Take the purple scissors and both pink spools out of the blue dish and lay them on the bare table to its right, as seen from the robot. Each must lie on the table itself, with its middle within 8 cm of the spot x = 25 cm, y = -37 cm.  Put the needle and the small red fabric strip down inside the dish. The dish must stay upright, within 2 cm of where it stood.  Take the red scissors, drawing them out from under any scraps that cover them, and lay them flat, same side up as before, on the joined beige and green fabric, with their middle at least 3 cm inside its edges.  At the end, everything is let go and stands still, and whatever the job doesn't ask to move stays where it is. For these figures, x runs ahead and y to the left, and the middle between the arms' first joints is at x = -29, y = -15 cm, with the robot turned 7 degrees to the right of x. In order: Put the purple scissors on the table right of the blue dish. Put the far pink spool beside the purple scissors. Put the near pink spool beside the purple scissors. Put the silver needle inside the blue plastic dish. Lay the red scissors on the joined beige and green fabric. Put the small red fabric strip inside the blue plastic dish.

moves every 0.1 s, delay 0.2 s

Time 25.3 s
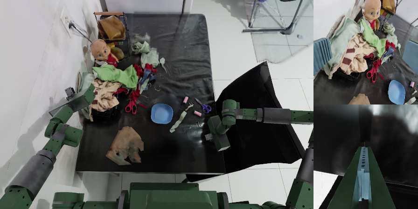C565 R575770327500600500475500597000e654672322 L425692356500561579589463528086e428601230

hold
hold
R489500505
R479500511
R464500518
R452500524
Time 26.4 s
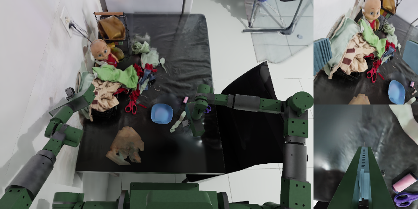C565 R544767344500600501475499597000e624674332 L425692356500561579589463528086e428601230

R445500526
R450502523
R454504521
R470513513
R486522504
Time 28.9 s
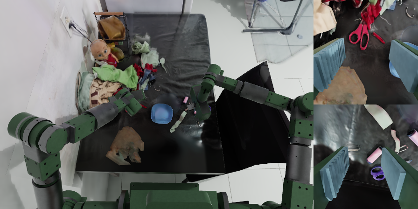C565 R555751357500600501474499597040e631669329 L470738365498594533597494522052e443614285

R511497500 L500555498488503503494
R503499500 L501547498492502502500
L500534497496501501500
L500523498
L500510500
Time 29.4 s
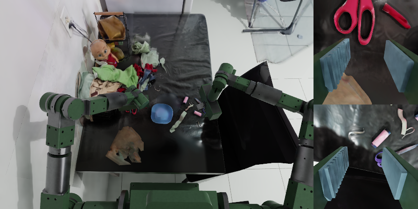C565 R563749357500600501475499597041e640667326 L471766365494599511599504517041e442633309

L500502500
hold
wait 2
L497508502500499500495
L494516504500498500495
L496517502
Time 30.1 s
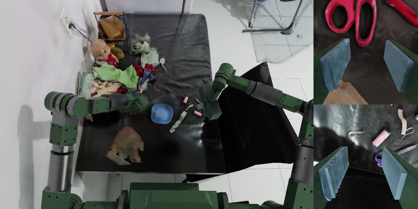C565 R563749357500600501475499597041e640667326 L470770365494599511599504517040e444636312

L498515500
L499508500500500500463
L500502500500500500463
L500500500500500500478
L500500500500500500478
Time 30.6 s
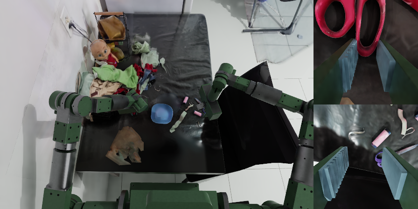C565 R563749357500600501475499597041e640667326 L469777366494599511598504518023e445639315

L500500500500500500478
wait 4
L502500490
L504500480
L505496476497500499490
L504491476495499499490
L504489475494499499490
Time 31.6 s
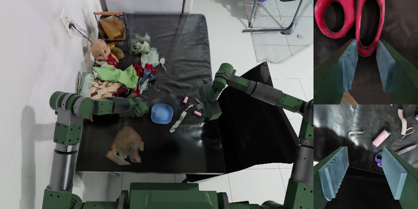C565 R563749357500600501475499597041e640667326 L470777361495599510598504518022e446637313

L505489474493500499490
L505493471496500499490
L506496468
L506495466502501501490
L505493465505502501490
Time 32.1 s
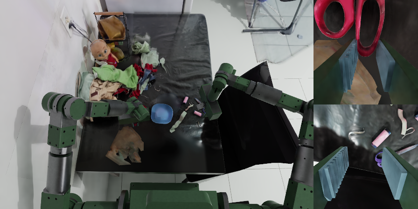C565 R563749357500600501475499597041e640667326 L473773346496600501598504518022e444632308

L496492461507506501490e521475461
L488491457508510501490e523474453
L477494454505516501490
L468498454502519500490
L467499456501518500490
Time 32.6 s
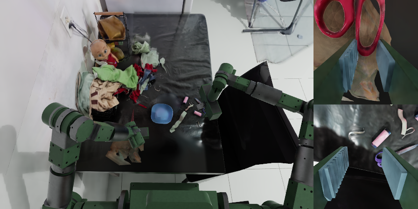C565 R563749357500600501475499597041e640667326 L471770323496599511600503507022e455621290

L469499458500517500490
L477505470500512500490
L486512481500508500490
L493513491500504500490
L498512498
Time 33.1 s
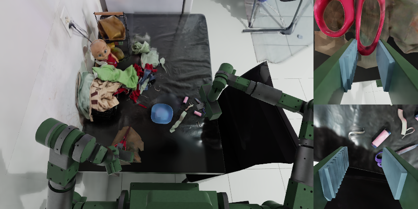C565 R563749357500600501475499597041e640667326 L456771303499599512598503478022e460616279

L500506500
hold
hold
hold
hold
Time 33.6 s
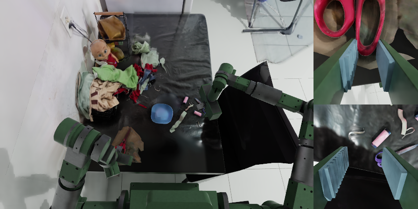C565 R563749357500600501475499597041e640667326 L454775301499599512597504476022e467621280

L500500500500500500514
L500500500500500500509
hold
hold
hold
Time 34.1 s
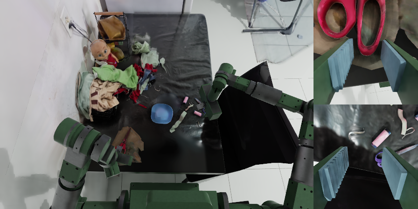C565 R563749357500600501475499597041e640667326 L454775301499599512597504476033e466620280

hold
hold
L501482503
L502464505
L511473530500485499500
L519489553499472498500
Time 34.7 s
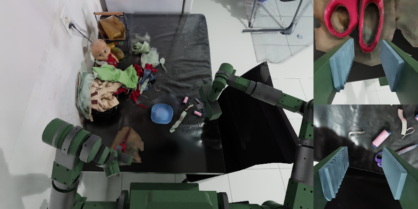C565 R563749357500600501475499597041e640667326 L454770301499599512597504475032e460618280

L522497559497470497500
L521499559497469497500
L522499561498469498500
L522500560497470498500
L521501559497470498500
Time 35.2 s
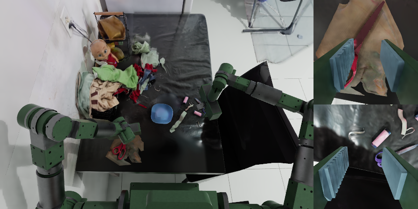C565 R563749357500600501475499597041e640667326 L464764330497600509597501526032e442619292

L522501560497470498500
L522501560497470498500e496536538
L522501559497470498500e496540538
L518506549498475498500
L514510539498478498500
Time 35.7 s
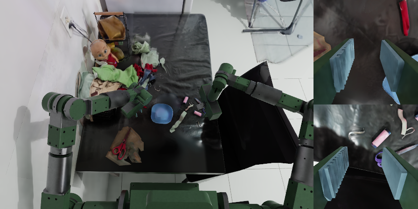C565 R563749357500600501475499597041e640667326 L476763364498600502566500575032e443634310

L509515521499488499500e499527519
L503520506e493519514
L502512501
L500503500
hold
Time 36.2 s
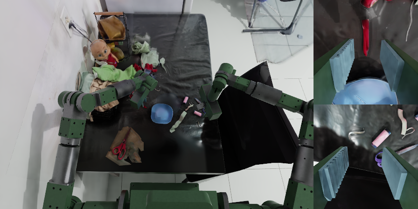C565 R563749357500600501475499597041e640667326 L482769378499600500545500589032e444648321

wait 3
L500509500500499500495
L499518499500497500495
L499518498
L500515499
L500508500500500500472
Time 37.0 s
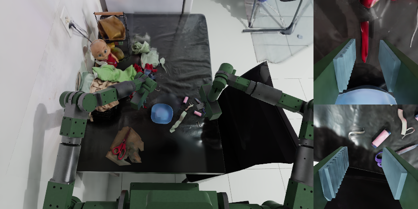C565 R563749357500600501475499597041e640667326 L481775378500600501543500591028e444651323

L500502499499500500473
L500500500500500500489
L501501500500500500494
L501501500500500500494
L500500500500500500494
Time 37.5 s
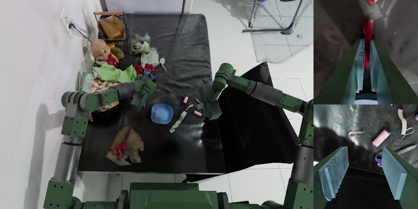C565 R563749357500600501475499597041e640667326 L481777378500600500542500591006e446652323

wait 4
L500486500
L500471500
L522473491500498500495
L543481482500495500495
L554491478501494499495
L556498476501493500495e530504492
L540511483500495500495e519513501
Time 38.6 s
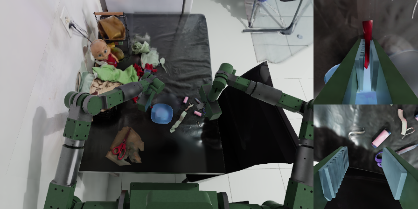C565 R563749357500600501475499597041e640667326 L496767371500600500536500593006e452649319

L523523490
L510522496
L503517499
L500509499
L500502499
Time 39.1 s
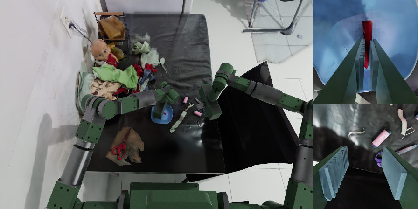C565 R563749357500600501475499597041e640667326 L509774366500600500532500595006e461653318

hold
hold
L500500501500499500514
L500500500500499500513
L500500500500500500505
L500500500
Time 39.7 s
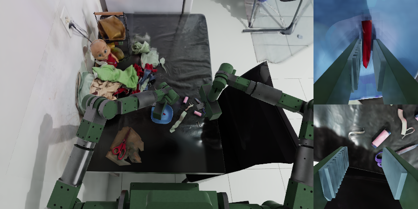C565 R563749357500600501475499597041e640667326 L508775366500600500531500595016e461653319

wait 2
L498483500
L498467498
L482462487502500501507
L465463476504500502507
L456468471506500502511e468449470
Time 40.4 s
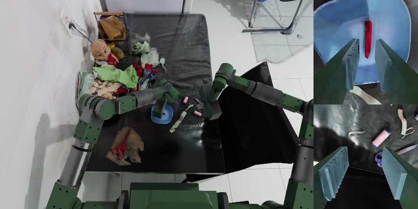C565 R563749357500600501475499597041e640667326 L507767365500600500532500595021e458647315

L452475468506500502509e467454467
L456481468504500502508
L463482475505500501506
L473488481503500501505
L482491488502500501500
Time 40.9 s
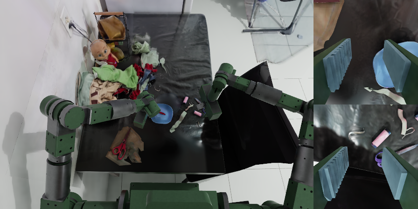C565 R563749357500600501475499597041e640667326 L484754348496600508532493595039e445625300

L492496495
L498499499
hold
hold
hold
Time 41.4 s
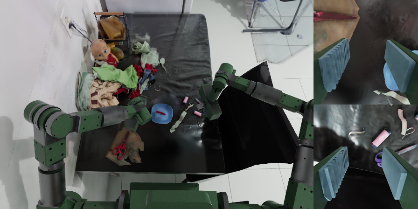C565 R563749357500600501475499597041e640667326 L477751343495599511532491594043e442618293

hold
hold
hold
hold
hold
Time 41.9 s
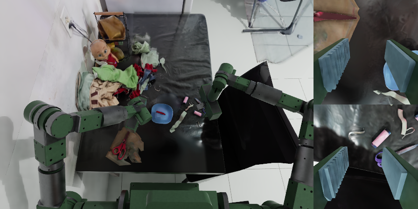C565 R563749357500600501475499597041e640667326 L477751343495599511532491594043e442618293

hold
hold
hold
hold
hold
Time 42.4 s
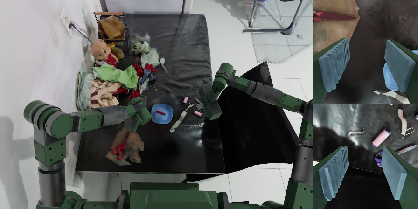C565 R563749357500600501475499597041e640667326 L477751343495599511532491594043e442618293

done
